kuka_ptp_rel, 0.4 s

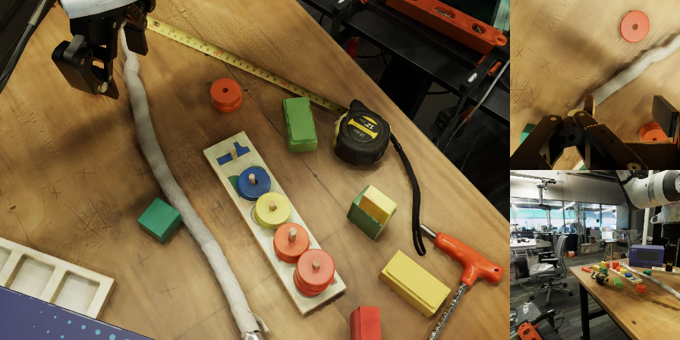R joints -20 18 7 -114 -4 131 -119, 587 -137 92, 0 -3 -100, -95 -32 1, 56. Camera 777 203 560, -36 -29 -88, -66 75 2

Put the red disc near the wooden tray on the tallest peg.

PTP_REL {A1 -3.92, A2 2.51, A3 -0.62, A4 2.50, A5 -0.11, A6 -0.02, A7 -10.95}
GRIP(55.8)
